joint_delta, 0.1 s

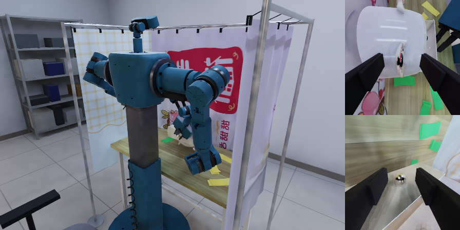R joints 109 -95 30 109 16 -85 71, 308 -5 143, 23 57 -79, -1 81 58, 44. L joints 33 94 -50 -88 -59 101 24, 462 78 278, 0 -53 -85, -100 -1 0, 58. Camera -692 -782 750, 72 60 -34, 64 -77 0

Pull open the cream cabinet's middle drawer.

R500499498496497503500499 L500501501507497498504499
